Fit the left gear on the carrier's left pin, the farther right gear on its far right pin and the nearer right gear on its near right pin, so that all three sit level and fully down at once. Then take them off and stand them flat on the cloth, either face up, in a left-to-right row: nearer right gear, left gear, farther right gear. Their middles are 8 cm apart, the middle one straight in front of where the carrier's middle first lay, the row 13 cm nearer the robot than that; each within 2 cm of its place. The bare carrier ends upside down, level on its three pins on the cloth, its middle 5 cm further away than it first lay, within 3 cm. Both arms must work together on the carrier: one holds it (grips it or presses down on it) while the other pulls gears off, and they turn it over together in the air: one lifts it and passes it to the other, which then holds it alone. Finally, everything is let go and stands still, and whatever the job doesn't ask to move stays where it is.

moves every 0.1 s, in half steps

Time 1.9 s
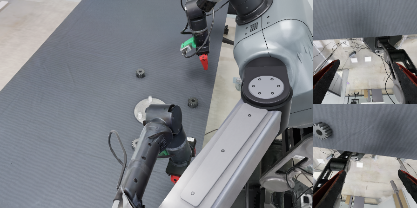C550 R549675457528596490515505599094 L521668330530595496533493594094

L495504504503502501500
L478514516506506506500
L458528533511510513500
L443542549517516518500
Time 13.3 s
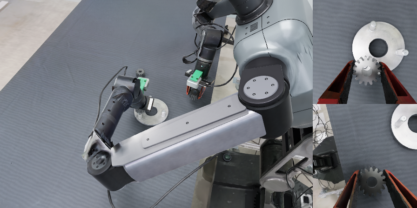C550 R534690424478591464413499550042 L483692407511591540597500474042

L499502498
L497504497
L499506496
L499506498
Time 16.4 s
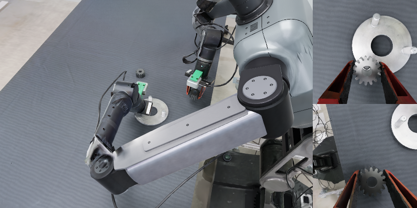C550 R534690424478591464413499550042 L482696406511591541596500474042

L501506497
L501508497
L501506497
L501504497
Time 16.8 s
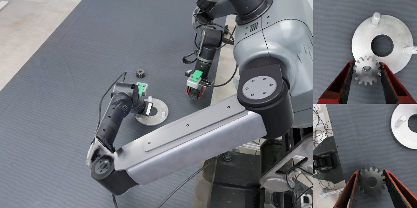C550 R534690424478591464413499550042 L482697406511591541596500474042

hold
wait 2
L499508498
L499512498
L500514500
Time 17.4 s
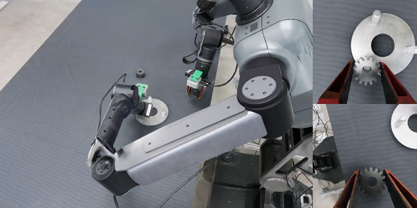C550 R534690424478591464413499550042 L482699406511591540597500474042

L500510500
L501510502
L501510502
L501508502
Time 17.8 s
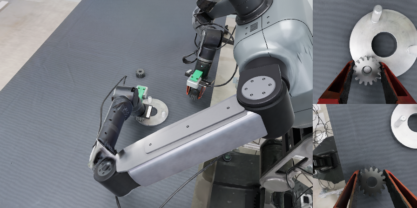C550 R534690424478591464413499550042 L482701405511591540597499474042

L501508504
L501506504
L501504504
L501504504
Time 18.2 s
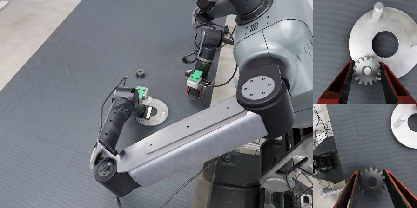C550 R534690424478591464413499550042 L482702405511591540597499474042

L499504504
L499506504
L499506503
L499506503
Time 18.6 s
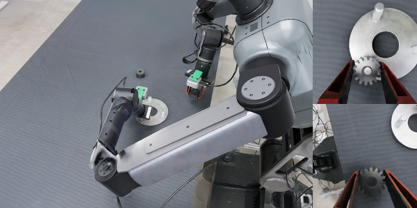C550 R534690424478591464413499550042 L481702406511591540596500474042

L500506500500500500516
L500506500500500500516
L502506499500500500513
L504506499
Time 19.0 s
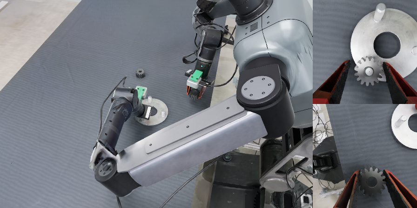C550 R534690424478591464413499550042 L481702406511591541596501474057

L504506499
L504504501
L504504501
L504504501505504496500
L504504501508508493500
L502506495514512491500
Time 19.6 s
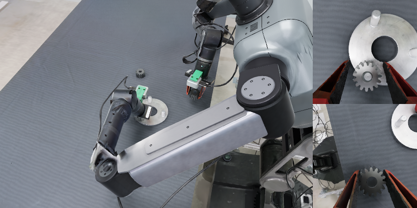C550 R534690424478591464413499550042 L482702408516588546595500467057

L500504494520516489500
L496504489521516487500
L494504489519516487500
L492504490519516487500
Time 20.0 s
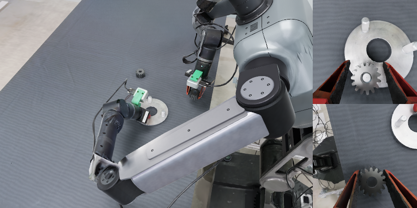C550 R534690424478591464413499550042 L484702409531577556588498453057

L492502490521516488500
L491502492520516489500
L491502492518516490500
L490502495514512491500
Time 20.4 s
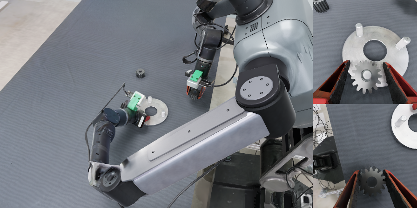C550 R534690424478591464413499550042 L484702409545564562581499442057

L492504494510508492500
L492506494504504499500
L492508494
L492508494
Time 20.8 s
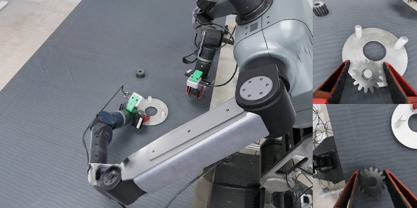C550 R534690424478591464413499550042 L484702409549560563580499439057

L491510492
L491512492
L491512492
L491510492
L491512492
L491512492
L491512492
L491510492
L491512492
L491512492
L491510492
R484504491 L491510492
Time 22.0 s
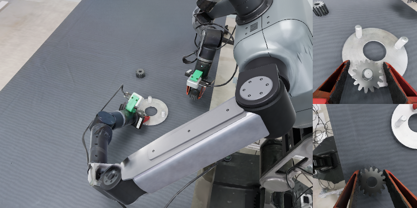C550 R534690424478591464413499550042 L484702409549560563580499439057

R440514466500494500490 L491512492
R385516436500488500490 L492512494
R345498416499488504490 L491510492
R345476411499488509490 L491512492
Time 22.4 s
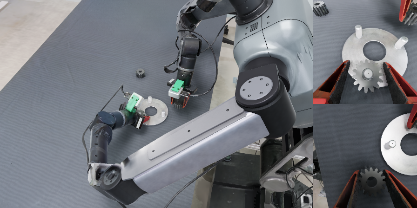C550 R515694414483592463411502546042 L484702409549560563580499439057

R387468429499490509490 L491512492
R446476459498494507490 L491510492
R483488482 L491512492
R496498495 L491512492
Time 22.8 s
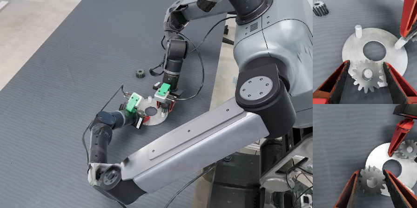C550 R505690407482591462410500543042 L484702409549560563580499439057

L491510492
L491512492
L491512492
L491510492
L491510492
L491510492
L491512492
R499502503 L492510494
R497504503 L491510492
R497504503 L491512492
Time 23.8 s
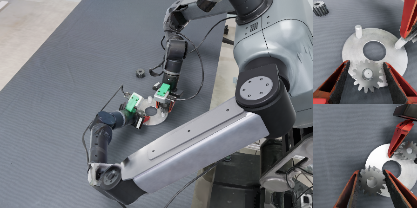C550 R504690407481591462409499542042 L484702409549560563580499439057

R497504503 L491512492
R497506503 L491510492
R498506505 L491512492
R499506504 L492510494
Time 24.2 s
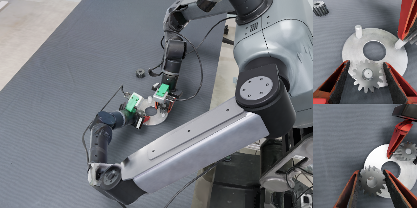C550 R504691406481591462409499542042 L484702409549560563580499439057

R499506504 L491510492
R501508502 L491512492
R503510501 L491512492
R503510503 L491512492
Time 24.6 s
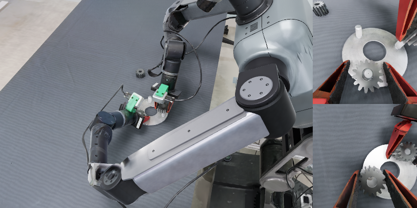C550 R503691407481591462409499542042 L484702409549560563580498439057

R503510501 L491512492
R503508501 L491510492
R503506503 L491510492
R503504501 L491510492
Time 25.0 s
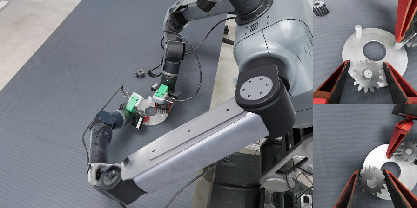C550 R503692407481591462409499542042 L484702409549560563580498439057

R501504502 L492512494
L492512494
L491510492
L490512491
L491512492
L491510492
R502500499 L491510492
R503502497 L491512492
R501504497 L492512494
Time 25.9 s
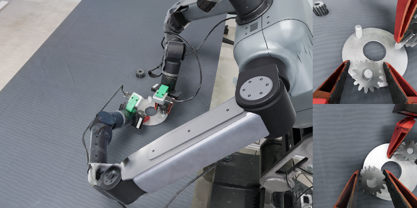C550 R503693407481590462409499542042 L484702409549560563580498439057

R501506497 L491510492
R502506499 L491512492
R502504499 L491512492
R500506500 L491512492
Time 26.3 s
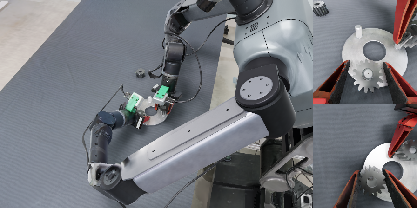C550 R503694407481590462410499543042 L484702409549560563580498439057

R500506500 L491510492
R502506499 L491512492
R502506499 L491512492
R502506499 L491512492
